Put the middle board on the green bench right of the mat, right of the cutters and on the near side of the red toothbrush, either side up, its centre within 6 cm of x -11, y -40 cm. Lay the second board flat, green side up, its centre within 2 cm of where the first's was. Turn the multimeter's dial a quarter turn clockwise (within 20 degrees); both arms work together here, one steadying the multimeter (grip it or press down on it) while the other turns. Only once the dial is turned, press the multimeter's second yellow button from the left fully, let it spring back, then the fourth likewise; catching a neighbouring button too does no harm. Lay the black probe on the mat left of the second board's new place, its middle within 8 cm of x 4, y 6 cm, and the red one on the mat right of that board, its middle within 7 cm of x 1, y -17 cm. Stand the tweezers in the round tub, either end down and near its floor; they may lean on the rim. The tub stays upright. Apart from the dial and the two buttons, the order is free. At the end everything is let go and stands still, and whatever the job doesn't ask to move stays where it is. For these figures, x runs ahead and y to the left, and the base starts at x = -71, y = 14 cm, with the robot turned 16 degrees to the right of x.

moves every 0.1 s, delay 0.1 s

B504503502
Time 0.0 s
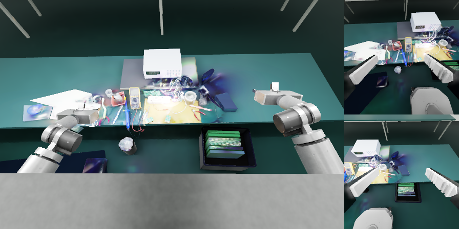C562 R611665369502565576600499498078e617634251 L398690357501568573600500499077e392637238 E500561

R498499501 L497499502 B508505507
R497499501 L497499502 B512508510
R498499501 L498499501 B516510512
L498499501 B517511513
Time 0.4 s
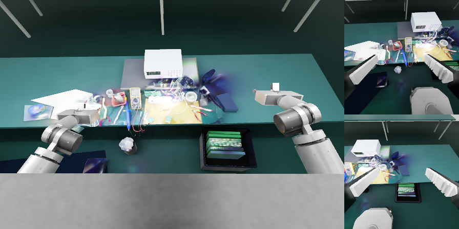C562 R607656368501565576600499500078e615625249 L394681351500568573600500501077e390628232 E500561

L498499501 B517512514
B517512514
B517512514
B517511514
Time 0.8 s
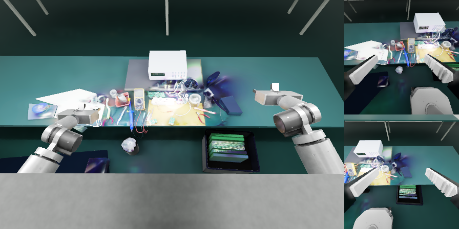C562 R608661369502565576600499499078e614630250 L395685356501568573600500499077e390633237 E500561

B517511514
B517511514
B517511514
B517512514
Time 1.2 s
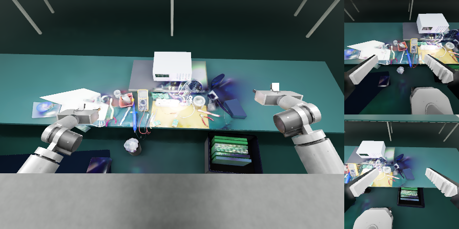C562 R606661368503565576600499497078e611630249 L394686357501568573600500498077e386633239 E500561

B518512514
B518512514
B518511514
B517511514
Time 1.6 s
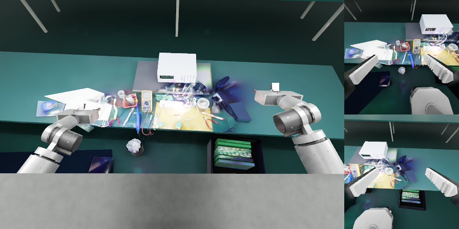C562 R609661368502565576600499499078e616630250 L396686355501568573600500499077e391633236 E500561

B517511514
B517511514
B517512514
B517512514
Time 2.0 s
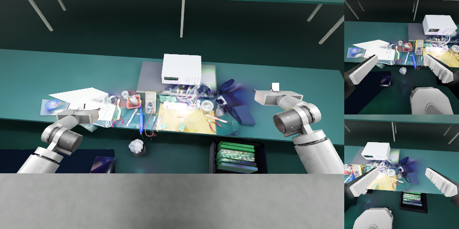C563 R614665367502565576600499498078e619634249 L401689356501568573600500498077e394637237 E500561

B517512514
B518511514
B518511514
B518511514
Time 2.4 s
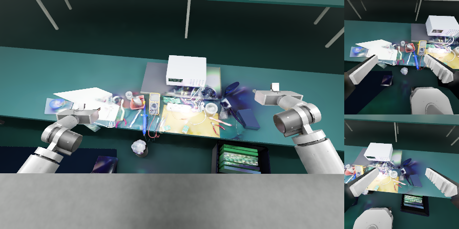C561 R607656371502565576600499499078e613625253 L394680358501568573600500499077e389628239 E500561

B517511514
B517511514
B517511514
B517511514
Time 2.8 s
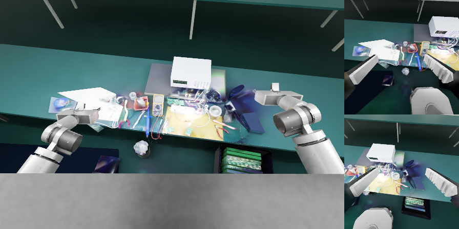C562 R606660368502565576600499497078e611629250 L393685358501568573600500498077e386632239 E500561

B517512514
B517512515
B518512514
B518511514
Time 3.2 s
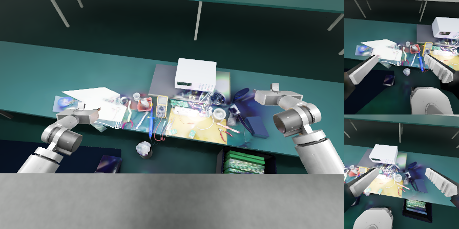C562 R606661369501565576600499499078e613630251 L394686355500568573600500500077e388633237 E500561

B518511514
B517511514
B517511515
B517511514
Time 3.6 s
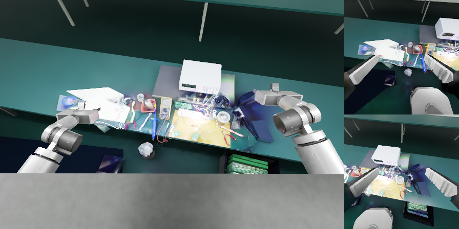C562 R610660369502565576600499499078e617629250 L398684356501568573600500499077e392632237 E500561

B517511514
B518511514
B518511514
B518511514
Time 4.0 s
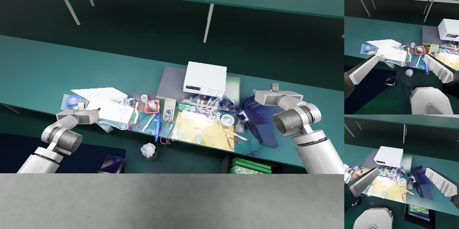C562 R607665367502565576600499498078e614634249 L395690355501568573600500499077e389637236 E500561

B518511514
B517511514
B517511514
B517512514
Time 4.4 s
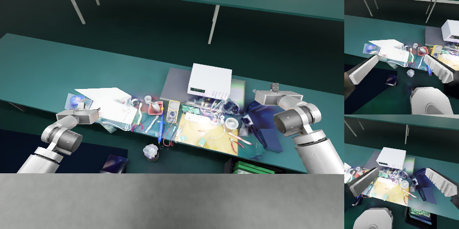C563 R609660367502565576600499498078e615629248 L396685355501568573600500498077e390632237 E500561

B517512514
B518512514
B518511515
B518511514
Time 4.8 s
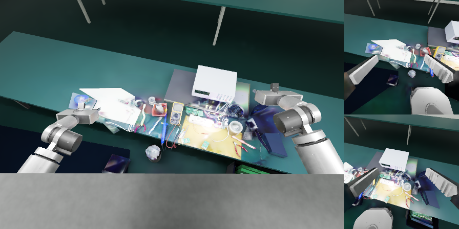C562 R608661370502565576600499498078e613630251 L395686359501568573600500498077e388634240 E500561

B517511514
B517511514
B517511514
B517511514
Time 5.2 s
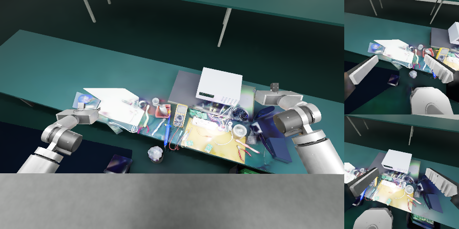C563 R608661367502565576600499499078e615630248 L396685354500568573600500499077e390633235 E500561

B518511514
B518511514
B518511514
B518511515
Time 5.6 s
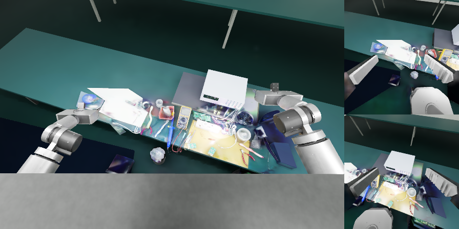C562 R608660369503565576600499497078e613629250 L395684359502568573600500498077e388632240 E500561

B517511514
B517511514
B517511514
B517511514
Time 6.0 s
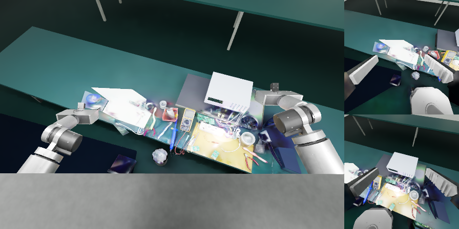C563 R607661367502565576600499498078e614630248 L394685354501568573600500499077e389633235 E500561

B518511515
B518511514
B518511514
B518511514
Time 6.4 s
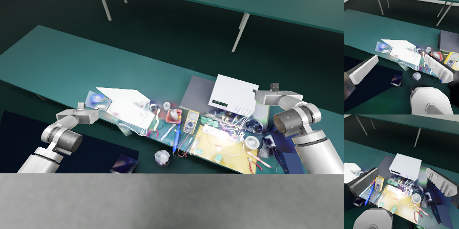C562 R613660371503565576600499497078e618629252 L400684361502568573600500498077e393632242 E500561

B517511514
B517511515
B517511514
B518510514
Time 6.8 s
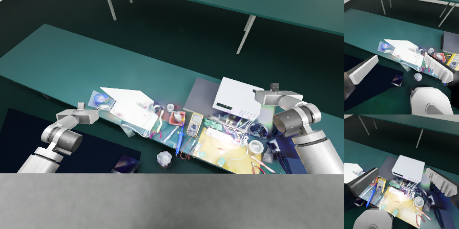C562 R612655366503565576600499497078e617624248 L399679357502568573600500498077e392627238 E500561

B518510514
B518510514
B518511515
B517511514
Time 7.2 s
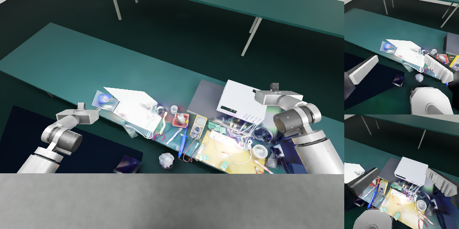C562 R611660367502565576600499498078e617629248 L398685355501568573600500498077e392632236 E500561

B517511514
B517511514
B518511514
B518511515
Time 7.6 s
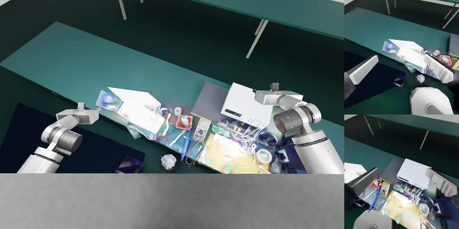C562 R608658370502565576600499498078e614627251 L395683357501568573600500499077e389630238 E500561

B518511514
B518511514
B517511514
B517511514
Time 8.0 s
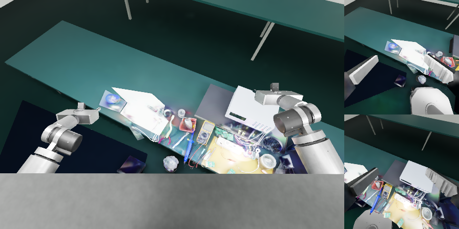C562 R605657367502565576600499498078e611626248 L392682356501568573600500498077e386629237 E500561

B517510515
B518510514
B518510514
B514508511
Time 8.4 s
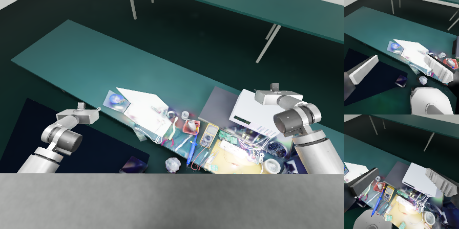C562 R607662372502565576600499498078e613631253 L395686360501568573600500498077e388634241 E500561

B509505507
B505503504
hold
hold
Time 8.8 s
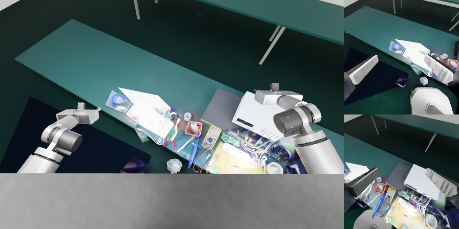C563 R610659364502565576600499498078e616628245 L397683352501568573600500499077e391631233 E500561

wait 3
R498504499499500501500e499500501
R491517498495501504500e498499504
R482533496491503507500e495498509
R476545493487504509500e493498512
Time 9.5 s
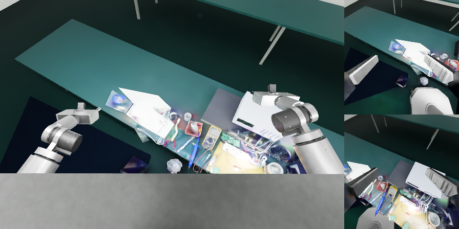C563 R607664363500569573600503496078e615628247 L398683352501568573600500499077e391631233 E500561

R472555488484506511500e491497516
R470560481481508512500e489496518
R471562475479510511500e488494520
R474561469478513509500e488493521
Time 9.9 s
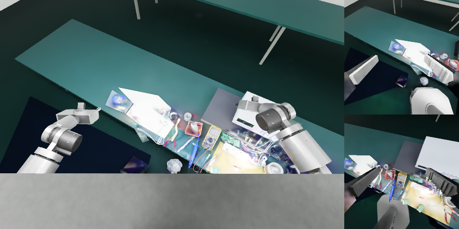C563 R596689356494585553597517482078e611626253 L398683352501568573600500499077e391631233 E500561

R480557464478514507500e487492521
R487550461478515505500e487491521
R493542461479517502500e487491520
R499533463482516500500e489491518
